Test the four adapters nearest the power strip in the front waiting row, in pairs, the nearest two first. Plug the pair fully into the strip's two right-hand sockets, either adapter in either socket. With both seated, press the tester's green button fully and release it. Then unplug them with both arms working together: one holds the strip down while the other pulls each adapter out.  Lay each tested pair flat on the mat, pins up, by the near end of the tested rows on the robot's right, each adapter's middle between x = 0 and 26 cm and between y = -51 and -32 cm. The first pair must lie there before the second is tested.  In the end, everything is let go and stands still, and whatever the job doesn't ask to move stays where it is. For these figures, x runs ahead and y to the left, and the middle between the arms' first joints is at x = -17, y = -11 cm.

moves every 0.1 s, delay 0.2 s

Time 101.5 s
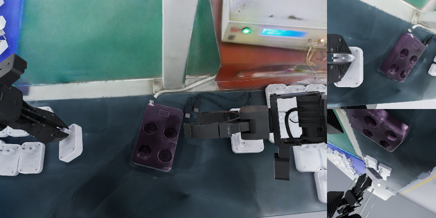C571 R511650292407537507464419454103e630586244 L441665289555582484521467408014e373592226

R486503499501498503500 L511499502495496491490
R485502500501498504500 L511499501495496491490
R486503500501499504500 L511500501495495491490
R486503500501499503500 L512500501495495491490
R485503500501498503500 L512500501495495491490
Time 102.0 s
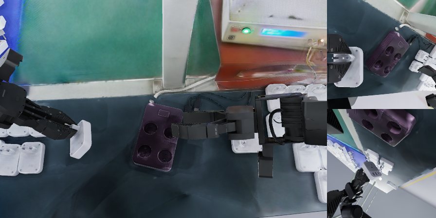C571 R503651292405530506471418451103e626589250 L448662291571569483522455413014e374594228

R485502500501498504500 L511500501495496492490
R486503500501498504500 L511500501495496492490
R486503500501498504500 L512499501495495491490
R485502500501499503500 L511501501495495491490
R485502500501499503500 L511501501495496491490
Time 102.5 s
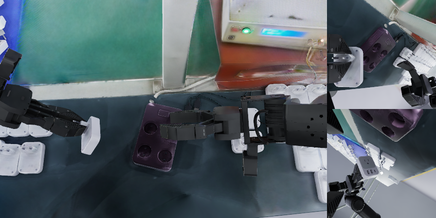C571 R496652292403523503479417449103e622593255 L454661292582555484521446419014e374596229

R485502501501498504500 L512500501494496491490
R485502501501498504500 L511500501495495492490
R485502501501499504500 L511500501495495491490
R485501500501499504500 L512500500494495491490
R486502500501499503500 L511501500495496492490
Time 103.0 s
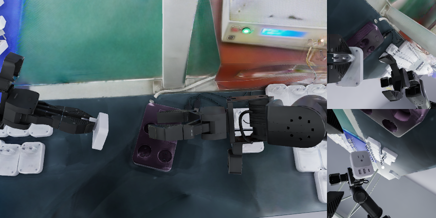C571 R490653293402517502485417447103e618596259 L460659294590541487518437424014e375599230

R487501501501498503500 L511500500495496491490
R488500501501498504500 L511499501495495491490
R489499501502499504500 L510499500495496491490
R490498500501499504500 L509498500495496491490
R491496500501499504500 L508498499495496492490
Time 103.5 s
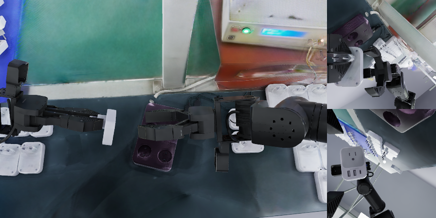C571 R483653293400510500492417445103e612600264 L466657295597523493512428431014e376603231

R492495501501499503500 L507497499495496493490
R494496500 L506498499496497495490
R492493500501499503500 L507496498496497494490
R490489500501499504500 L510492498496496492490
R489488500501498504500 L511491498495496491490
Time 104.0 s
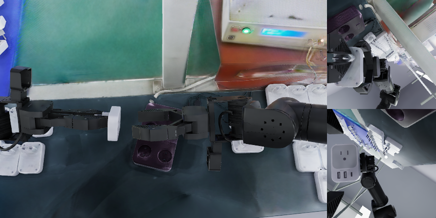C571 R479652293400504498497417444103e609603265 L469655296600510499507422437014e377606230

R493491501 L507495498497498494490
R493492501 L507495498
R491489501 L509492498
R493490500 L506493499
R497495499 L502496500
